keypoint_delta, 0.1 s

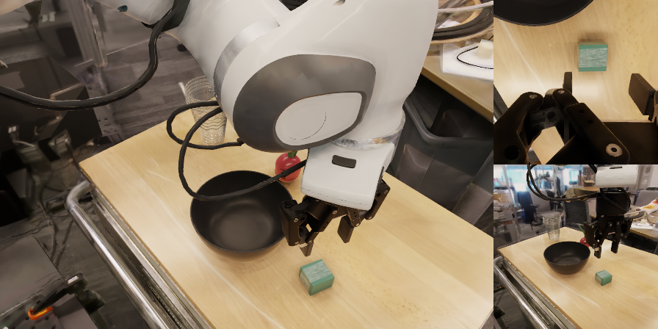R 105 434 294, -1 100 0, 92 1 39, 58. Camera 542, 0 70 72, 100 0 0

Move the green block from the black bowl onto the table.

R500500500504500501496500498
